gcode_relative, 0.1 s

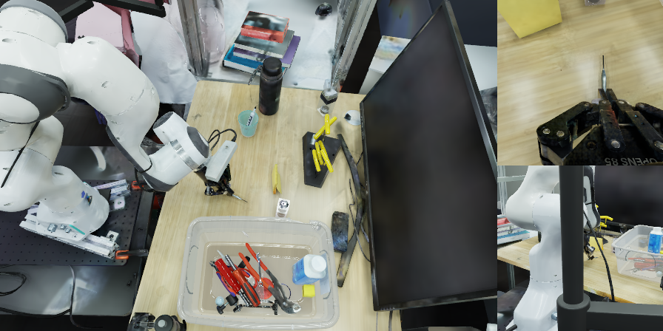R 459 70 26, 50 -21 -84, -41 -91 -1, 6. Camera 530 -382 977, -1 50 -86, 100 1 0

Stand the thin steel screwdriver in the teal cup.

G91 G1 X1.1 Y6.2 Z13.6 A0.6 B1.6 C-0.5 S0.0
